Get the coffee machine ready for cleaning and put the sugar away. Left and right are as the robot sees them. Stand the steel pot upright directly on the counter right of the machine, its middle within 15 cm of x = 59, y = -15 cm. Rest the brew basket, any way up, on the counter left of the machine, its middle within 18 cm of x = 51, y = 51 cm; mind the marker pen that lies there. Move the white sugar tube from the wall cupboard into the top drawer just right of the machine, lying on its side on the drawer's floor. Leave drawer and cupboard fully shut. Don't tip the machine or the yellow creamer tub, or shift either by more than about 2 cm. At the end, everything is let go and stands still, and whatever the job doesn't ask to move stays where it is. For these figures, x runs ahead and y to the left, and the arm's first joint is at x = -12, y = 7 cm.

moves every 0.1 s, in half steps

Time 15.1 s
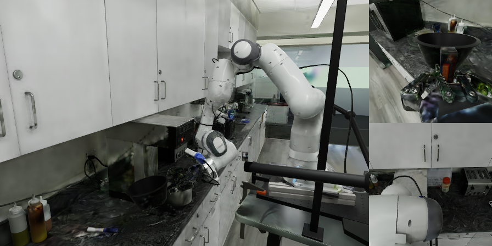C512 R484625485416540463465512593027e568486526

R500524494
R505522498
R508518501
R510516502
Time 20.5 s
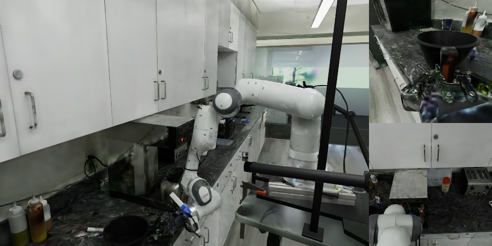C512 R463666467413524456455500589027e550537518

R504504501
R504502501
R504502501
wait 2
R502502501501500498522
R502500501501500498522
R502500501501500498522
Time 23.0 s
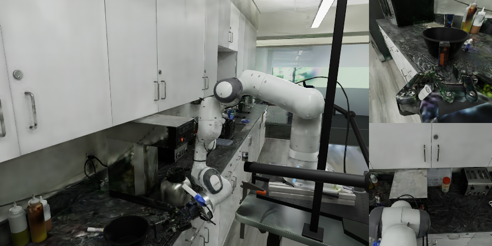C512 R481661475418534454451500587045e553523525

R594440522525476474495
R594440522526474472500
R596440523528474472500
R603438523531472469495
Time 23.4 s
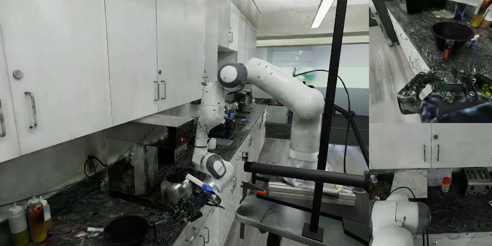C512 R494655478429549450441497580042e556507524

R606434525533470466495
R606434527532470468494
R599432528531470469500
R594438535532472474495
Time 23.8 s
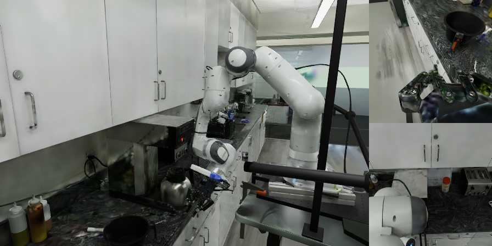C512 R508648481445567449429495570035e561491519

R591444542530474478500
R589450548527476481500
R585456557524480484500
R582462565523480485500
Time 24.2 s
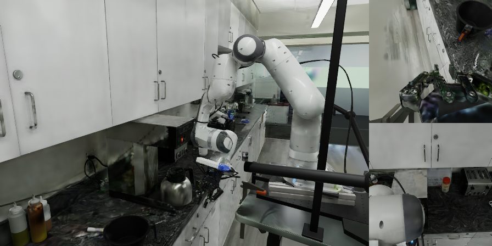C512 R521642488459578453420494560032e568480515

R579466568520482487500
R573470572519484490500
R569472577516486493500
R565476581512486496500
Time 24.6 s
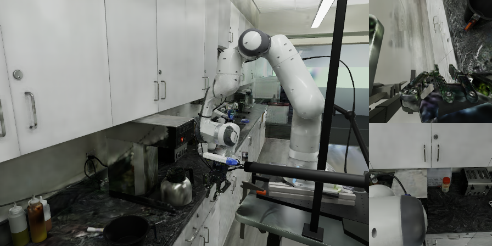C512 R532639497467584456414493551032e573475515

R561480586510488497500
R557484589509490499500
R552486587508492501500
R547490587506492502495
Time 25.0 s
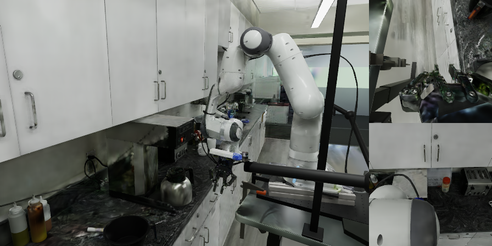C512 R542639510471586458412493547031e577472519

R543492586502490505495
R542494585500490506500
R538496588499492508500
R538500590499492508500
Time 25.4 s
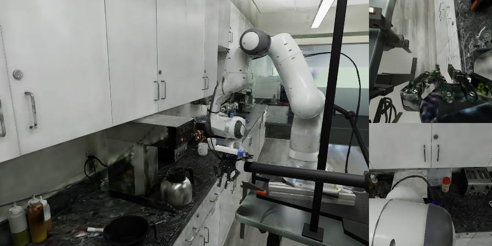C512 R549639522472586457410493543026e580472524

R536504589499492508500
R532510592500492511500
R529516595500492511500
R526522596500492511500
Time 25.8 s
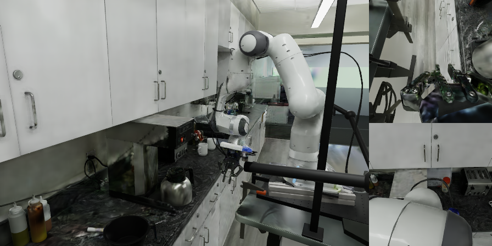C512 R556638534470585456410490541026e584473530

R528532599499494513500
R527538601499494513500
R528542599499494513500
R525546600501494513500
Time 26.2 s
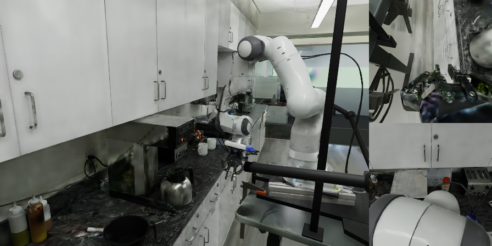C512 R561641547466583455410485541026e586476537

R523548599500494515500
R523552599502494516500
R522554601504494517500
R522558601505496519500
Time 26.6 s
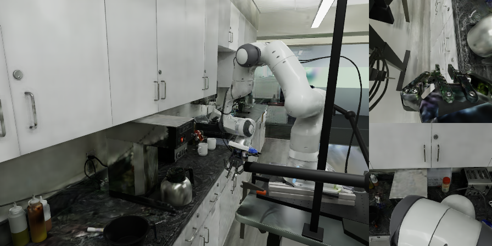C512 R565646559461581456411479540026e588483546

R521560599505496519500
R521564599506498522500
R519568598508498523500
R517572599510500523500
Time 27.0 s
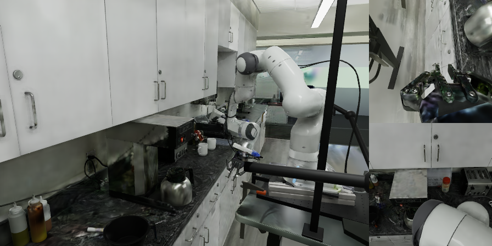C512 R569652571453578458414470540026e592491555

R513576598512502524500
R509580598516504526500
R504582598519506529500e549598567
R499586594521508528500e553602562
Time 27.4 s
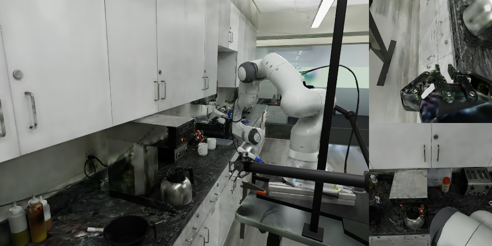C512 R572661583445575463418459539027e597502563

R496588593523510528500
R493588594525512529500
R491588593528512528500
R489590593530512527500
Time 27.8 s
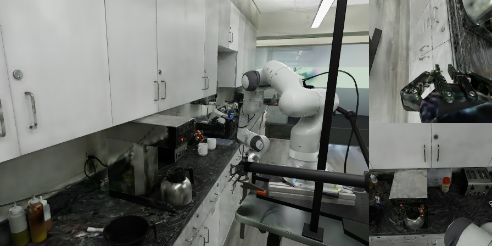C512 R574670593434571474426445539027e605513569

R489590593531512525500
R487592592532514523500
R486592591532514521500
R482594590533514520500
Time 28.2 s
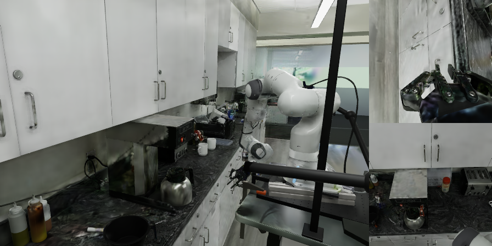C512 R573681604426566487434433535027e611525573

R479594586534514518500
R480574567527510513500
R477570558523510511500
R475562552520508508500
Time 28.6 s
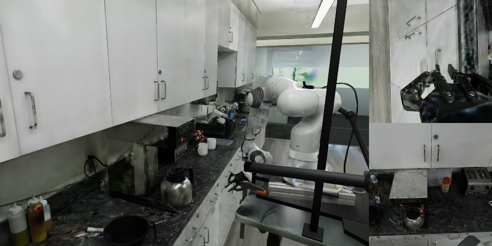C512 R571690611422563498440426530027e614537574

R476558551519508507500
R481552544517508505500
R482546536516506504500
R484542530512506503500
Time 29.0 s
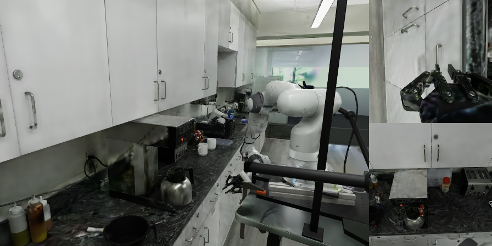C512 R568695615420561502442423528027e615544573

R483538528510506502500
R485536526511506500500
R486534525509506499500
R487534521509504499500
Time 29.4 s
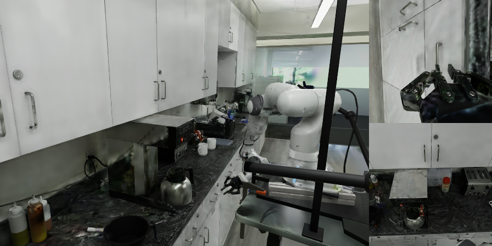C512 R565697616420559503444422527027e615547572

R488532519507504498500
R491532518508504497500
R494528515508504497500
R497526514506504496500
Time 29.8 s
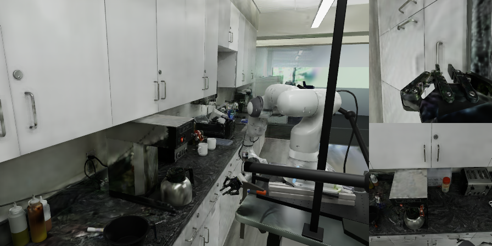C512 R564698617419559504444422527027e614549572

R497522512506504496500
R499522513506504496500
R499522513506504496500
R499522513506504496500
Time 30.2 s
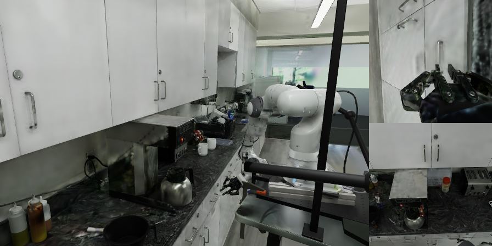C512 R564699618420559505444422527027e614550572

R499518508505502498500
R499514504
R499508502
R499504502
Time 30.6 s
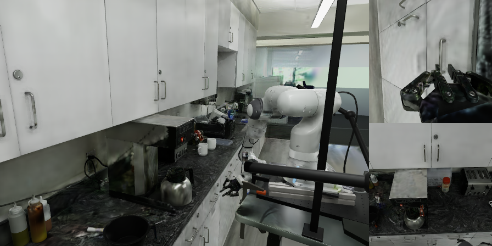C512 R564701618420560507443422526027e614552571

hold
hold
R500496500
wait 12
R486508499
R475518499
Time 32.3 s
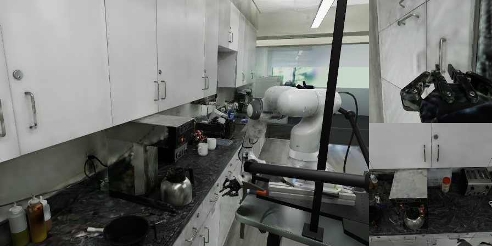C512 R563701619420560507443422525027e614552571

R468524500
R469528503
R471532508
R477534510
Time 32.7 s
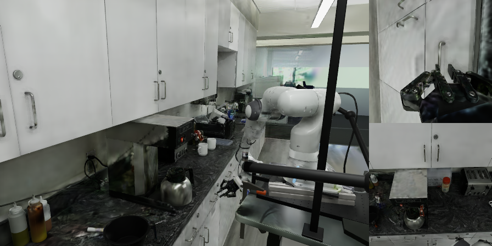C512 R559703617420560505443422524027e612553570

R480532513
R481532514
R486528514
R486528514
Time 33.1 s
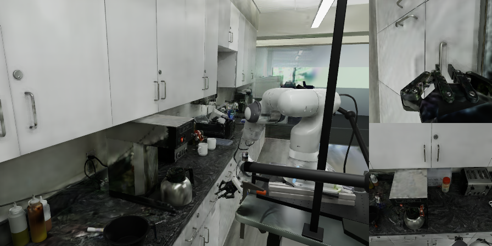C512 R557705617420560505443422524027e610556569

R484528513
R486524514
R490522513
R493518512
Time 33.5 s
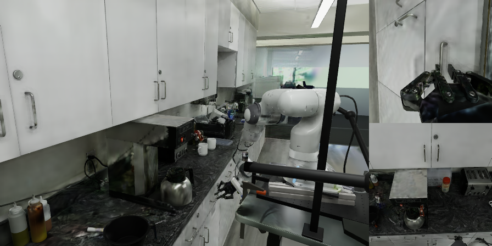C512 R555706618420560505443422524027e610558568

R497516512
R498516510
R498516510
R497514507
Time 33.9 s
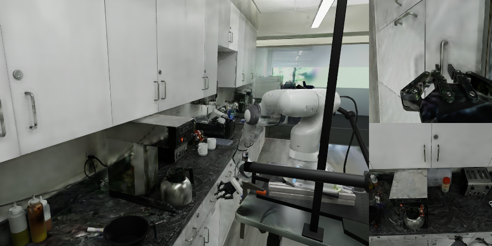C512 R555707619420560506443422525027e610559568

R498512506
R499506504
hold
hold
